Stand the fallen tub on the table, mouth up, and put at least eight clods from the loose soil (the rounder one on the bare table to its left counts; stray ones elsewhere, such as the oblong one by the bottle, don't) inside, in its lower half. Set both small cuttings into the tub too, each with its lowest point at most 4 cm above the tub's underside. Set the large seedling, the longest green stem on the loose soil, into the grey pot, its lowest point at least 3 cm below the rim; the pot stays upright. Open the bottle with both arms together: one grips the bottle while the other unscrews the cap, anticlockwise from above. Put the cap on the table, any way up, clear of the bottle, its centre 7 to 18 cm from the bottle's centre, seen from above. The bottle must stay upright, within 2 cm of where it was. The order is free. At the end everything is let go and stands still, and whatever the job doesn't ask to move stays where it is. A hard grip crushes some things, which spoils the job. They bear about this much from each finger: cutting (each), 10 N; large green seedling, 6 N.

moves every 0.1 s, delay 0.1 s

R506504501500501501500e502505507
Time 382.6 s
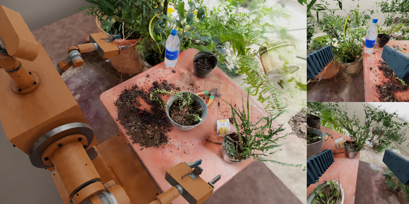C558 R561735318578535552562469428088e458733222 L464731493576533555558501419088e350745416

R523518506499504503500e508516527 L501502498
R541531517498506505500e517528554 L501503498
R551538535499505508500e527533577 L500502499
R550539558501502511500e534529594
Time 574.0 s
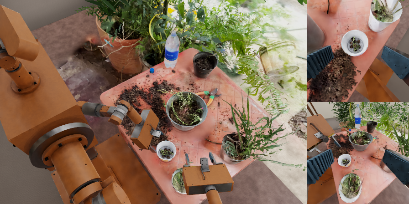C558 R549728330494550586600500507088e496742257 L510765357546587481465498406088e408735387

hold
hold
hold
hold
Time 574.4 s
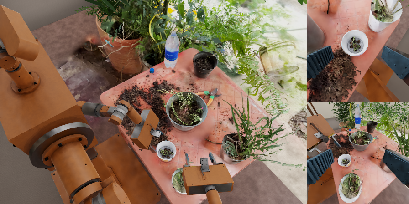C558 R549728330494550586600500507088e496742257 L510765357546587481465498406088e408735387

done
